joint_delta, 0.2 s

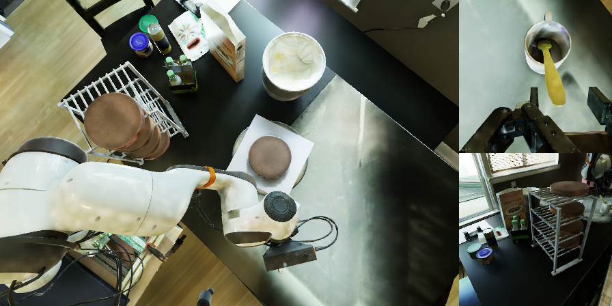R joints -18 41 -41 -105 -2 141 -95, 319 -593 183, -32 -33 -89, -74 68 1, 57. Camera 430 -375 968, 7 9 -99, 54 -84 -4

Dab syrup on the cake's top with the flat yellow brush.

R473515521508513520481501
